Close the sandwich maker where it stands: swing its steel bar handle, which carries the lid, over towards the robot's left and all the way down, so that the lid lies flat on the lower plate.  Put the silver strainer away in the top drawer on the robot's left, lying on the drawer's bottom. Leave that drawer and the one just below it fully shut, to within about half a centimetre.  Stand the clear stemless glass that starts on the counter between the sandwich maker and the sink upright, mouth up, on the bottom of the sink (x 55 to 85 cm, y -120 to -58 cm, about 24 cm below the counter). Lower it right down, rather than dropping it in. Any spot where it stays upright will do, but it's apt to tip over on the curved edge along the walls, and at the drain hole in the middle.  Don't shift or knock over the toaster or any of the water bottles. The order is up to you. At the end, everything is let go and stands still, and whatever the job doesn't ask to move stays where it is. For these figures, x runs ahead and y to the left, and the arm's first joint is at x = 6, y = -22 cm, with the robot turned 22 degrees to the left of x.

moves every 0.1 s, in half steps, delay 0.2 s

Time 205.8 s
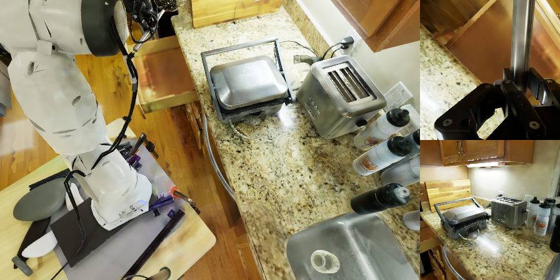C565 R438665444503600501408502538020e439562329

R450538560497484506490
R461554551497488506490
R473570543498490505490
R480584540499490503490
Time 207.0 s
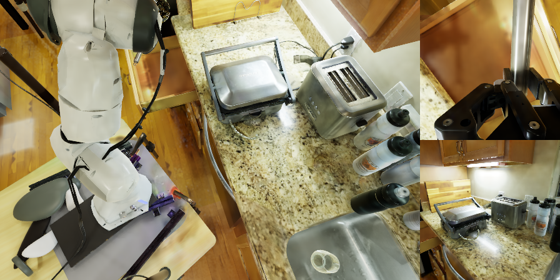C565 R427688452501600499402501518021e449573345

R497530520
R497530520
R498532519503494501490
R498528519
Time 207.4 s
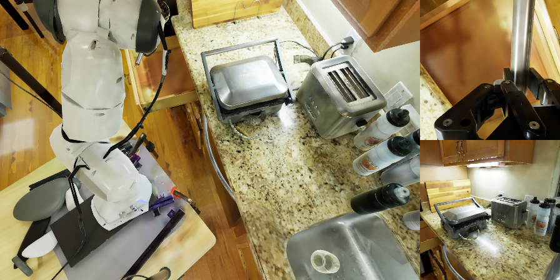C565 R426691453501600499401501516021e449575347

R498524517
R498518517
R498514517
R499512516
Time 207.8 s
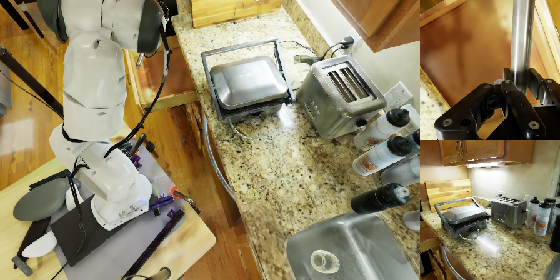C565 R426693453500600499401501515021e450576348

R499512516
R498512514
R499508512
R498504510
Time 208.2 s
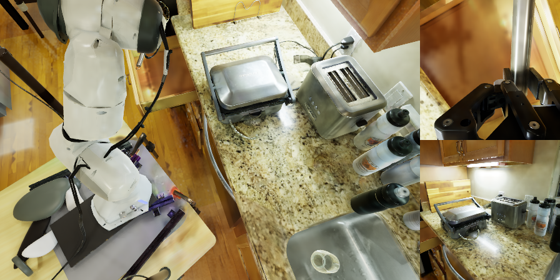C565 R426694453501600500401501514021e450576348

R500500509
R500498504
hold
hold
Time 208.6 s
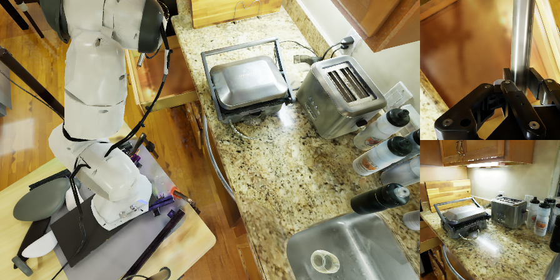C565 R426695455500600500401500514021e450577350

hold
R500498496
R500498496
R500498496
R500498496
R500498496
R500498496
R500530496
R500560496
R500578496
R497596499
R496604505
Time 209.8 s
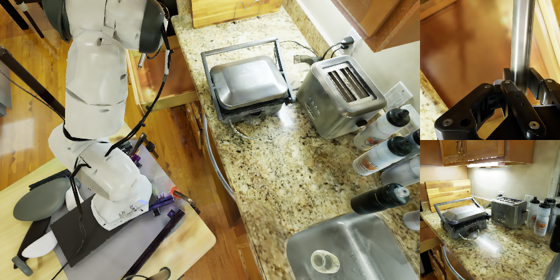C565 R426698455501600500401501512021e450579351

R496598505504506503490
R494600505504506503490
R495600507504506503490
R494592510503506501490
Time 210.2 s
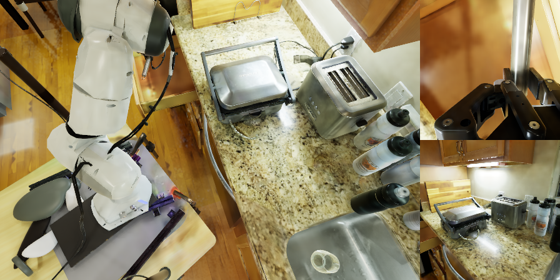C565 R427712454501600498401501511021e452585356

R493594513503506501490
R492596515503506501490
R492592515505508502490
R494596514505508502490
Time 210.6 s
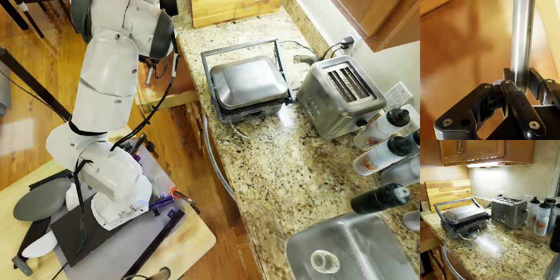C565 R427725453501600498401501511021e453591361

R494600514505508502490
R496596513503506501490
R494594514503506501490
R492588515503506501490
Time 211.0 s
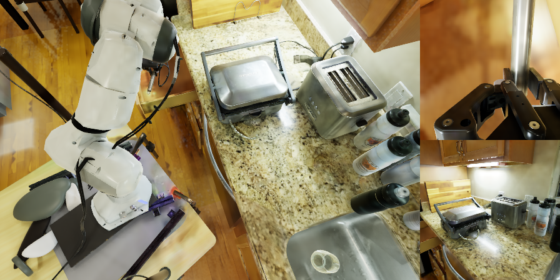C565 R427738453500600498401501511021e453599366

R492578515505506502490
R494568514505506502490
R495550512504506500490
R495542512504508500490
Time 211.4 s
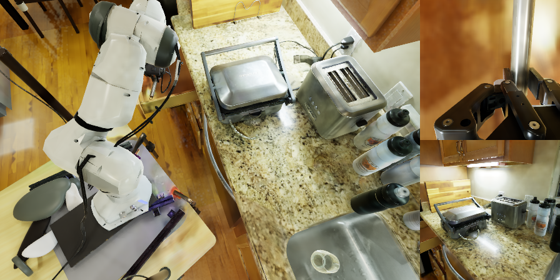C565 R427750453500600498401500511021e452607370

R495536512504508500490
R494532510504506500490
R495526507503506501490
R495526507503506501490
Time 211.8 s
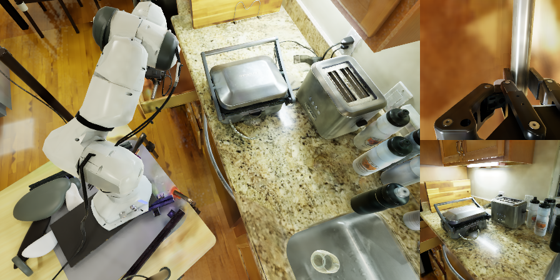C565 R427755454500600498401501511021e452611372

R495526507503506501490
R496530505503506501490
R496532505504506500490
R496528505504506500490
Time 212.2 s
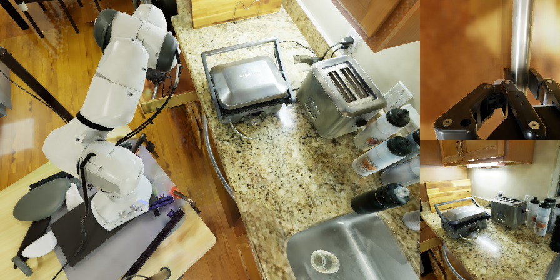C565 R427758454500600498401500511021e451613373

R496520505504506500490
R493514504503506501490
R494510505503506501490
R495510503503506501490
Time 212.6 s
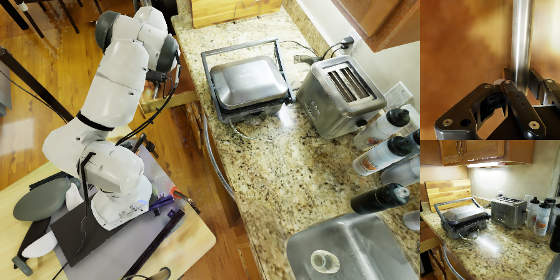C565 R427760454500600498401501511021e451615373

R495510503503506501490
R494510501
R496508502
R497506499
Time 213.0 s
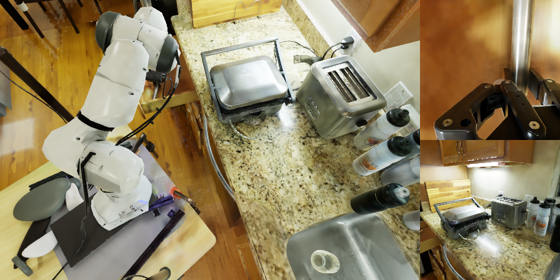C565 R426760455500600499401500512021e451616373

R499504498
R501504497
hold
hold
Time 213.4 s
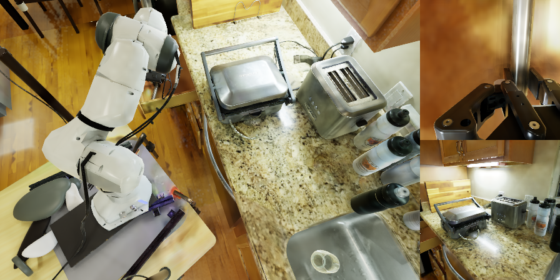C565 R426761455500600500401500514021e451616374

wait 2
R501502497500500500519
R501502497500500500519
R501502497500500500519
R500500500500500500512
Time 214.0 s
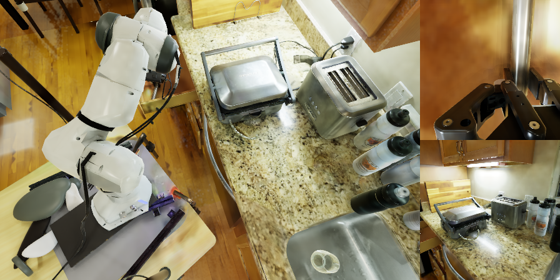C565 R426761455500600500401500514024e451616374

R499494503
R498492505
R498492505
R499494503
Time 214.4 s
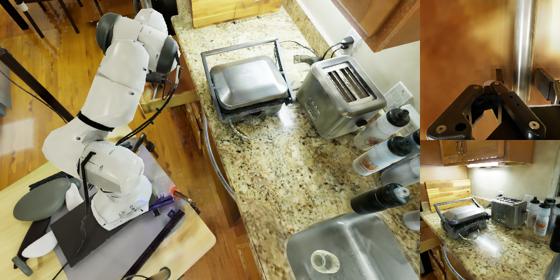C565 R426762454500600499401500514040e451617374

R498494501
R499496498
R499496498
R499496498
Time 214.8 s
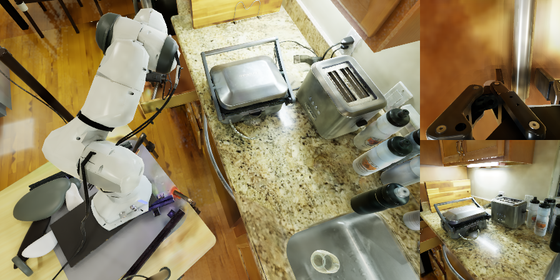C565 R426762455500600500401500514040e451616373

R501448497
R501400497
R502358495
R503332480
R488332459493498499500
R471342439492494497500
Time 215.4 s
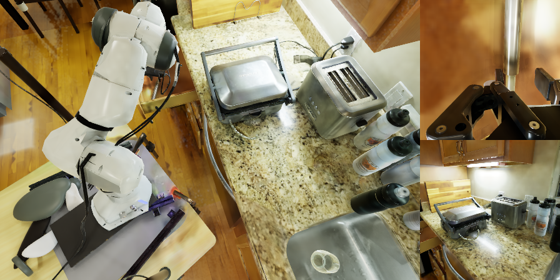C565 R425751459500600503401499514040e450610371

R446390422490488494500
R433432413490482489500
R425466411489480488500
R445486429492486488500
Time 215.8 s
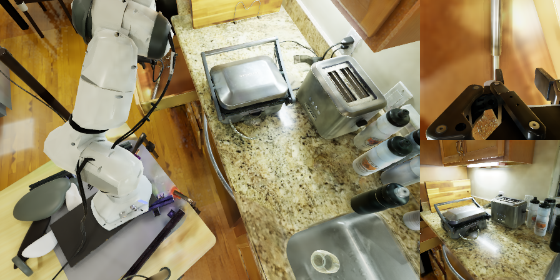C565 R420729457502600504401501511040e449594365

R447492437494488488500
R449494441495486487500
R444494439496486484500
R456492450495488487500
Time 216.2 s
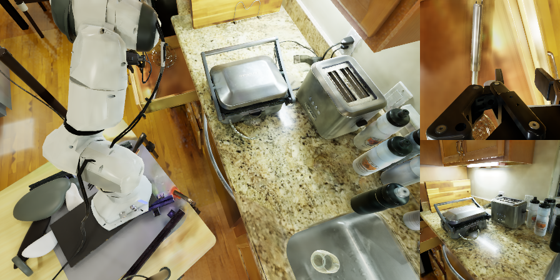C565 R408727448505600502400505502040e443589363

R454494450496486484500
R454496450497482481500
R447500446498480479500
R461528450500482478500
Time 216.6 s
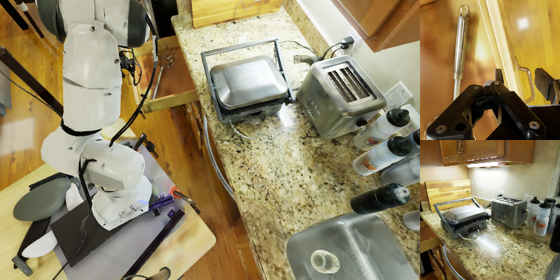C565 R397727442510600502401510494040e437587362

R478552457500484478500
R495574464501484479500
R503564476499490485500
R516570487499490485500
